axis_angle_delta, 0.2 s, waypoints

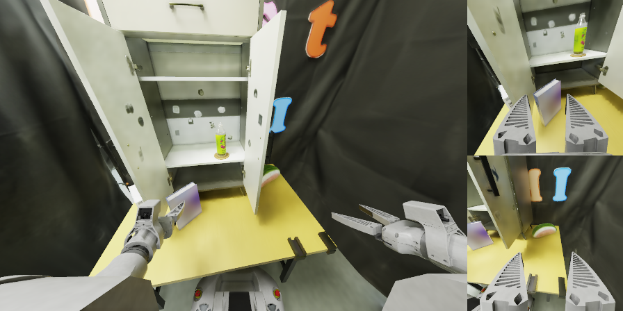R 194 -400 343, 84 22 -49, 25 -97 1, 119. L 246 285 324, 91 16 -39, 12 -99 -13, 96. Base. Camera -115 24 765, 86 0 -51, 0 -100 0

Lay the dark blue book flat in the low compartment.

right position: 0.0 0.0 0.0; rotation: -0.70 0.12 -0.70 0.1; gripper: 11.9
left position: -1.8 1.9 -0.7; rotation: 0.15 0.87 0.46 1.6; gripper: 9.3
base: 0.0 0.0 0.0
